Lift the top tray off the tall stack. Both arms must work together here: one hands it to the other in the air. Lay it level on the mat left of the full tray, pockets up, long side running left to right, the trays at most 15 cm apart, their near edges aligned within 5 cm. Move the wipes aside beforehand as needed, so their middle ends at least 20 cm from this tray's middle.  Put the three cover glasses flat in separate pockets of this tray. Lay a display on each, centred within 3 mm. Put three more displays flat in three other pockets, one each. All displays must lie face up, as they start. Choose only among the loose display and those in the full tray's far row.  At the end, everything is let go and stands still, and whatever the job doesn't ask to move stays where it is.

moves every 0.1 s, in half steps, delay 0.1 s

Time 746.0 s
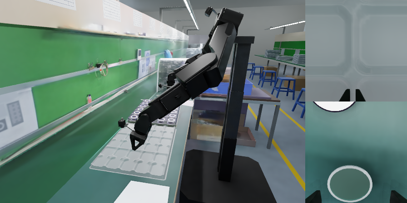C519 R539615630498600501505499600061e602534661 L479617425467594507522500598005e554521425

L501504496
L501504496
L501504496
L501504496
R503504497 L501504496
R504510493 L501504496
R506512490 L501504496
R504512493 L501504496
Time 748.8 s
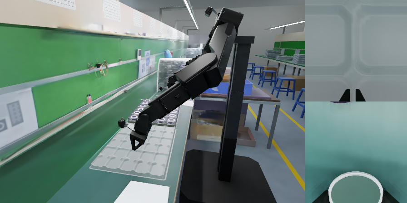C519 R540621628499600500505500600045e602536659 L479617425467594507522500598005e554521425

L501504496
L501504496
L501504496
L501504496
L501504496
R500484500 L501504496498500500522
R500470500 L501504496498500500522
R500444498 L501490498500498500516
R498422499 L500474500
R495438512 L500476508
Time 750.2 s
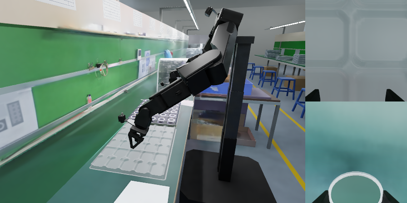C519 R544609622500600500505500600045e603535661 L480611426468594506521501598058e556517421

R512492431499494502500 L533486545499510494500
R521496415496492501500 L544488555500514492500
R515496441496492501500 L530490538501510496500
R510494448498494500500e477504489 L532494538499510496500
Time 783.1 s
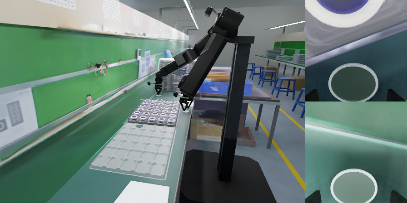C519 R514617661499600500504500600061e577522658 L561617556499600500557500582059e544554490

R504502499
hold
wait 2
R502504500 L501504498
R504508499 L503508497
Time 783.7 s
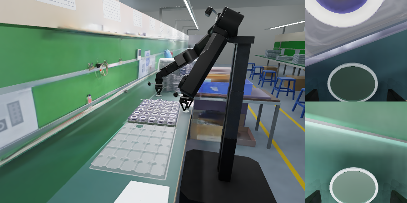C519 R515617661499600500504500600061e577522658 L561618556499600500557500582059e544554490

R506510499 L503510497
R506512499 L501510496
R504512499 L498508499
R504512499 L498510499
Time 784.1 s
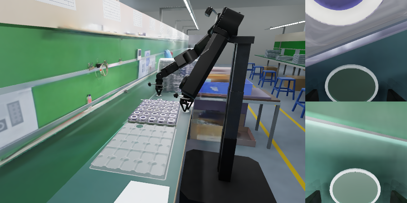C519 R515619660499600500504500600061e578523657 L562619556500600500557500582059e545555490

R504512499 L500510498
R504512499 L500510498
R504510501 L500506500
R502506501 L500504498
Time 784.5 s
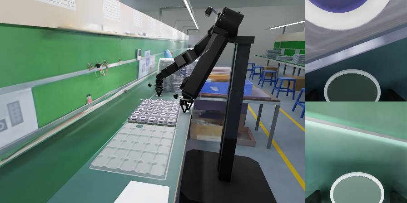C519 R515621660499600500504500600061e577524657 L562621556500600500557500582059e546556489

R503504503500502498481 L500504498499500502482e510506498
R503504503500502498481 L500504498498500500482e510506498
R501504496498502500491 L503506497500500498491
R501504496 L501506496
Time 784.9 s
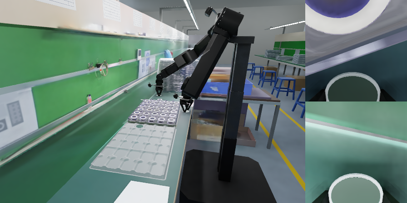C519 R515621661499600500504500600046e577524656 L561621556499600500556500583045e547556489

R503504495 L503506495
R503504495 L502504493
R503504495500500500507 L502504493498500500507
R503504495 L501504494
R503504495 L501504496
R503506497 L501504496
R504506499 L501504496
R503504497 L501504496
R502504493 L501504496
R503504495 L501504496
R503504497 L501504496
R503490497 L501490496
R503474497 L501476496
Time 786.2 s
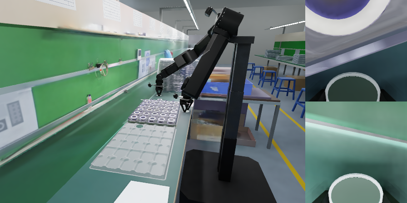C519 R515621661499600500505500600046e577523657 L561621556500600500556500583045e547556489

R504442493 L495452497
R505416503 L486432501503506503500
R510428483499498504500 L462434495506506507500
R511450452498496507500 L452450479506506507500
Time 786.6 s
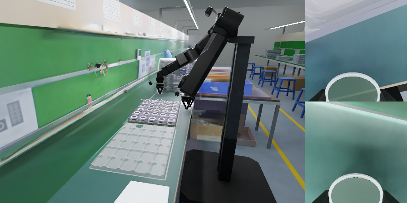C519 R518613658502600501505499600046e581521661 L563613555502600499556500583045e543554490

R510468440495492505500 L459470467501504506500
R522484437496492501500 L455478468501504506500
R533492449 L453480468503506503500
R536492444500496502500e532518505 L442482456
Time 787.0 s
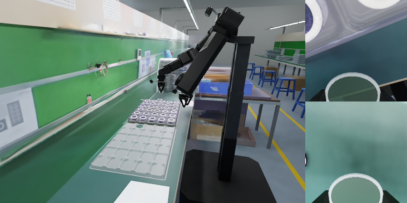C519 R520608646500600500504500600046e585521663 L558609549502600499559500581045e538549484

R525494459498494500500e526514504 L450482471e469466466
R522492456 L451484475501502506500e470464468
R519488452500500502500 L445482470503508505500
R524488430497494505500 L441488450
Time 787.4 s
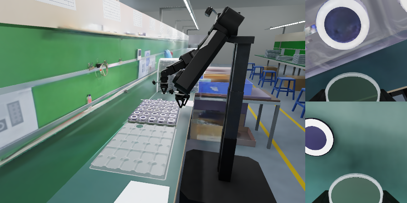C519 R526609637500600501503499600046e589524663 L551608543502600500561499580045e535545476

R523496449496494501500 L447488459499498506500
R525496451498494500500 L452486470501502506500
R522492445 L448484471503506505500
R530496419496492501500 L433484452
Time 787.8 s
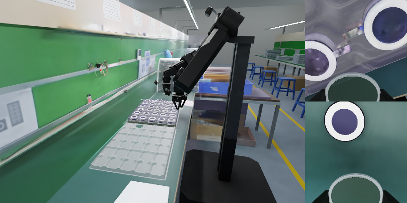C519 R530608628499600501502499600046e591527662 L545609535502600500562499578045e534541467

R522498435496490499500 L444486462
R518496438496492499500 L447488469501500504500
R519494442 L445488466503504503500
R530496419496494501500 L425488446498500509500
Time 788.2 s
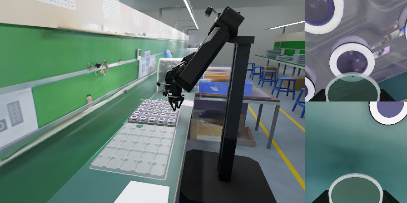C519 R535608618499600501499498600046e590530660 L539608529503600501564497577045e533536459

R525498434496492499500 L440490455496498507500
R522496439496494501500 L447490465499500506500
R520494444499498502500 L444488464
R532496420496492499500 L427486445498500507500
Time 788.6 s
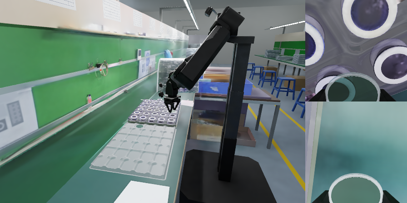C519 R540608607499600502498498600046e589534656 L532608522503600501566497575045e533531452

R524496437496492499500 L437488453496498507500
R521496442496494501500 L444488462498500507500
R524496445 L446488462
R534498420496494499500 L428486447499500506500
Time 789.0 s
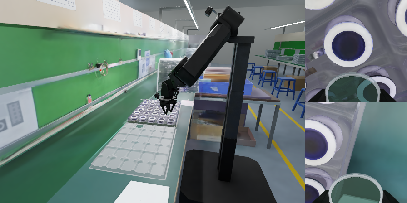C519 R544609596499600502496498600046e587538651 L524608514503600500567498574045e533526447

R525496434493492498500 L437486453498498507500
R520494444496494499500e476508475 L443488458498498507500
R522494447e470508470 L444488462499504504500
R525492424498492500500 L430486449498502507500
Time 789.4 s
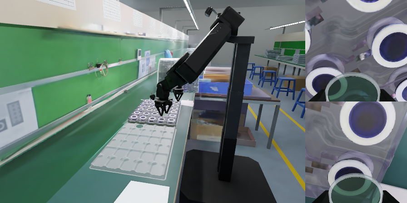C519 R550610585501600501494499600046e584542645 L517608507503600501569497573045e533521442

R511488442497492503500 L437486453496496509500
R511490450497496503500 L444486454498498507500
R518494448500498502500 L445486460
R527494424498494500500e464514445 L429484443498500507500
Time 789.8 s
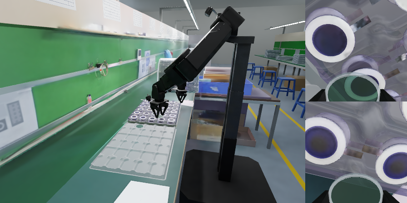C519 R554609574499600501492499600046e580546637 L510608500503600501570497571045e533517439

R522496439496494499500e469506458 L441484452496498507500e505484485
R519500452498494499500 L444490454497498505500e505488486
R508502457 L447494459
R511504450499496502500 L454502447495498503500
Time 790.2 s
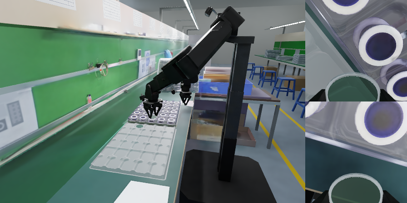C519 R560610562500600500490500599046e576549629 L501607493501600502572498570045e534514437

R506518466 L460504454495498505500
R507534496 L465504467
R506538507 L469504473
R497526505 L477504483
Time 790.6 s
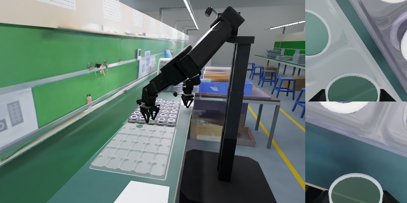C519 R562613555499600499487501599046e576552623 L497610486501600501571499571045e534514437

R495520503 L485504489
R494518501 L491504498
R496516501 L496508501
R499516502 L497508503
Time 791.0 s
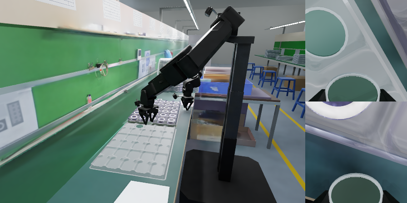C519 R561617556498600499487501599046e579553622 L494612484499600500570500572045e534514437

R499516502 L501512498
R499514502 L503510497
R497508503 L505508495
R496502501 L503504497
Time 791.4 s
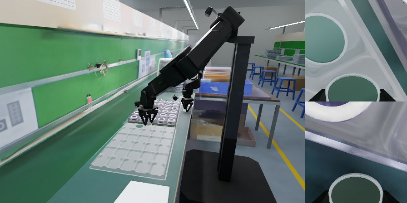C519 R561620556499600499487500599046e580554622 L494613484499600501570500572045e533515438

hold
hold
L501502498
hold
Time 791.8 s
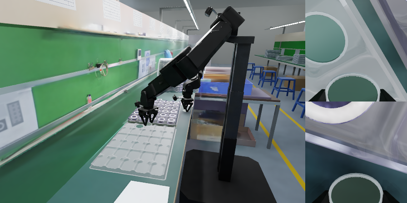C519 R561620556499600499487500599046e580554622 L494613484499600500570501571045e533515438

hold
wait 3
L501502498
L505506497
L505508497
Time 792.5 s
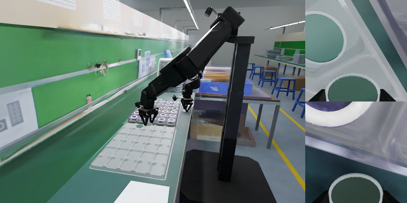C519 R561620556499600499488501599046e580554622 L495614484499600500571501571045e533515438

L507510496
L503510497
L504510499
L504510499
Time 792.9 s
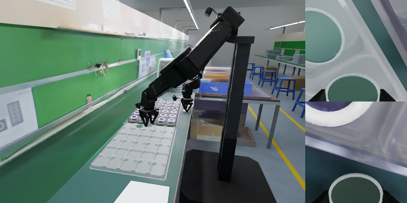C519 R561620556499600499488501599046e580554622 L495615483499600500571501571045e534516438

L504508499
L501508498
L501510498
L501508498
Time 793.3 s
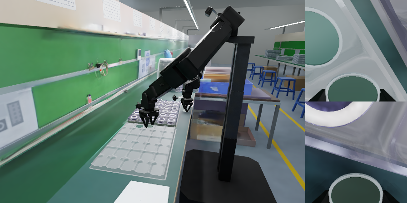C519 R561620556499600499488501599046e580554622 L495617484499600500571501571045e534516439

L504504499
hold
hold
hold
R500500500500498500514 L502502500500502498514
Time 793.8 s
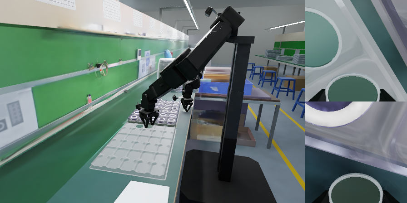C519 R561620556499600499488501599046e580554622 L496617484499600500571501571045e533517439

R500500500500498500512 L502500500500502500505
R500500502500500500507
hold
hold
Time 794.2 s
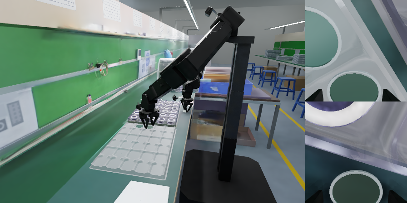C519 R561620556499600499488501599057e580554622 L496617483499600499571501570051e533517439

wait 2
R500488502 L498494500
R500474502 L494488501
R491454506 L494474501
R488438509 L492462502
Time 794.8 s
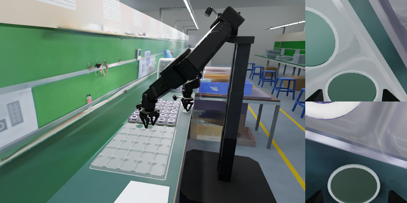C519 R562618556502600500489500599057e579553622 L496617484500600499572501570051e534517439

R474444527 L501448514502498501510
R466458547499500504500 L507436531503496503510
R465480568502506501500 L518448557505498505506
R462488567 L529466571507500504500
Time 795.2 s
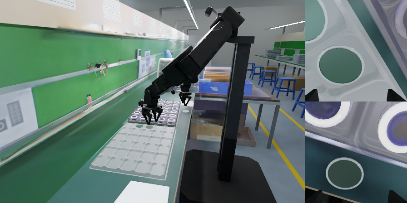C519 R557609561500600499488501599057e574548627 L501611485501600497570502572059e535515436

R463492562500506502500 L539482569
R460494567503506503500 L548492571504500501500
R459496569502506501500e501466547 L556500571
R458498572502508501500 L558498572505502497500
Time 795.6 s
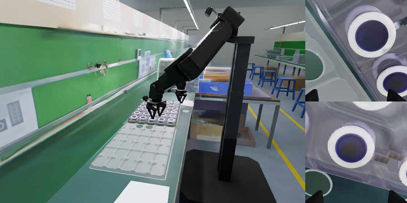C519 R552608570501600497490503599057e576544636 L507607496498600498567503574059e535517437

R464498556505506505500 L536498547e509530512
R470502556504506501500 L537500545504502499500e511532514
R468502557502504500500 L540498548502494500500
R454500581505510503500 L552494570504498499500
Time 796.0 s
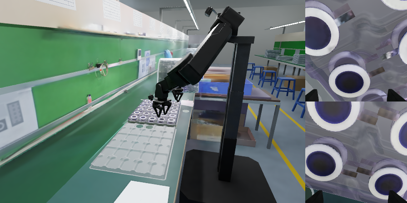C519 R546607577501600496491504600057e576540641 L515608504499600497566503575059e536523441

R466500564507508502500 L536494555506502499500
R471502558507506502500 L542500547
R466502557502504501500 L541500544500496500500
R459500580504508501500 L556502561
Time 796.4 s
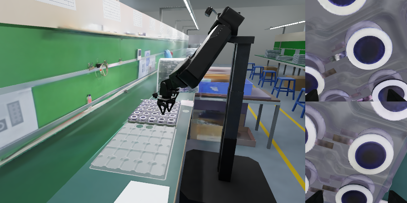C519 R540608585500600497493503600057e577537646 L522607513498600498564503577059e536528446

R467498568507510502500 L546498555505504497500
R469498561505508503500 L540498546503502497500
R468502557 L539500542500496500500
R458500582506508501500 L558502560501498498500
